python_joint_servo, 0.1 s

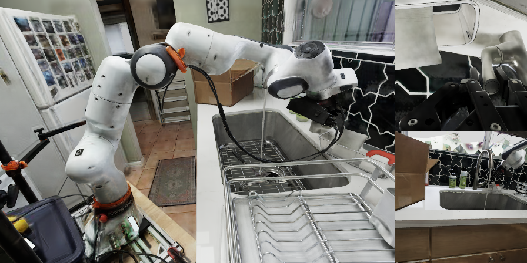R joints -35 31 -3 -85 38 147 -43, 687 -475 379, 63 -9 -77, 32 94 15, 27. Camera -119 -630 707, 60 67 -44, 70 -70 -12
arm.servo_j([-0.616, 0.536, -0.050, -1.480, 0.670, 2.566, -0.746])
arm.gripper.move(0.027)

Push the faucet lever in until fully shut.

arm.servo_j([-0.592, 0.508, -0.054, -1.520, 0.656, 2.595, -0.722])
